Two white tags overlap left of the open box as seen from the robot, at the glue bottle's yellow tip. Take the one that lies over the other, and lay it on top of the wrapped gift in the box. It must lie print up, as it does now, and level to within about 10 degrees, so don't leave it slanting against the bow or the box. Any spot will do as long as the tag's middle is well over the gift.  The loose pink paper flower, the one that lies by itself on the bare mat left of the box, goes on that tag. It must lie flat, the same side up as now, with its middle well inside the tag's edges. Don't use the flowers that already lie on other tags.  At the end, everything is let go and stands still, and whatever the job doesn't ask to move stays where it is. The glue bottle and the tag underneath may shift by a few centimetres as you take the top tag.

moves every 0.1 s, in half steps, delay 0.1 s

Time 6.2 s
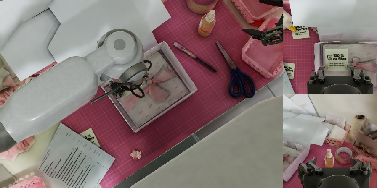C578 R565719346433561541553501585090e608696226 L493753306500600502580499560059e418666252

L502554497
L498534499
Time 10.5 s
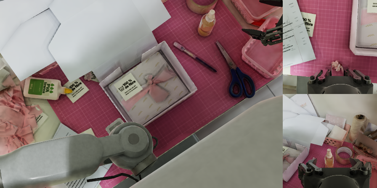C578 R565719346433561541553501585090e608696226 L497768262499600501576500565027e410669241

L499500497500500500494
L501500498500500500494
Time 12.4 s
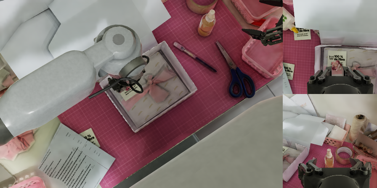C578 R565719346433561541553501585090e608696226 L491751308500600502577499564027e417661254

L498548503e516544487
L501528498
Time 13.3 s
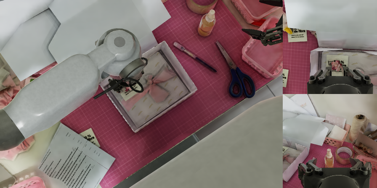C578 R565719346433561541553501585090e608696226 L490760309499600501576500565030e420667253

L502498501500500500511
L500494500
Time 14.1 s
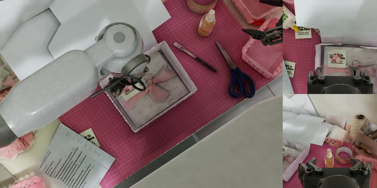C578 R565719346433561541553501585090e608696226 L492745306499600500576501565079e418662254

L502478497503500499511
L498490499
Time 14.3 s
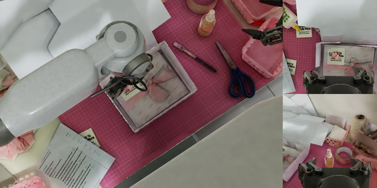C578 R565719346433561541553501585090e608696226 L493743306500600501576500565089e417661254

L497496501
L498496503
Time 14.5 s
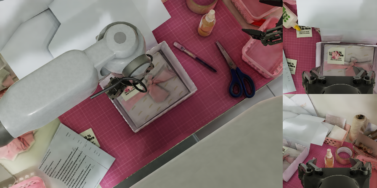C578 R565719346433561541553501585090e608696226 L493743306500600501576500565089e417661254

L498496503
L498498503
hold
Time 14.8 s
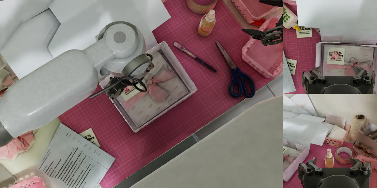C578 R565719346433561541553501585090e608696226 L493743306500600501576500565089e417661254

hold
hold
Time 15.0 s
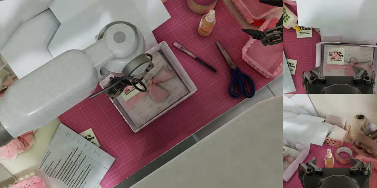C578 R565719346433561541553501585090e608696226 L493743306500600501576500565089e417661254

hold
hold
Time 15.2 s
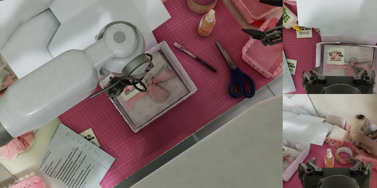C578 R565719346433561541553501585090e608696226 L493743306500600501576500565089e417661254

hold
hold
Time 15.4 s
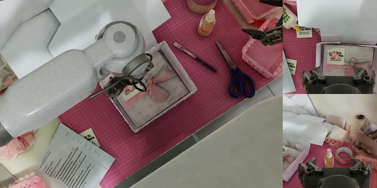C578 R565719346433561541553501585090e608696226 L492743306500600501576500565089e417661254

hold
hold
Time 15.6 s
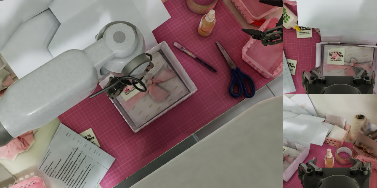C578 R565719346433561541553501585090e608696226 L492743306500600501576500565089e417661254

hold
hold
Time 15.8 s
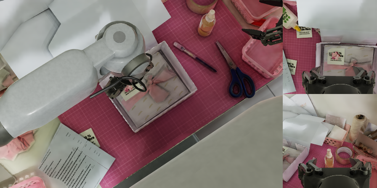C578 R565719346433561541553501585090e608696226 L492743306500600501576500565089e417661254

hold
hold
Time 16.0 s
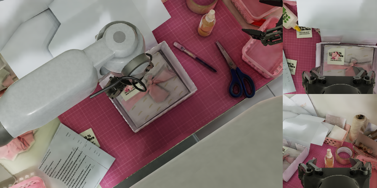C578 R565719346433561541553501585090e608696226 L492743306500600501576500565089e417661254

done
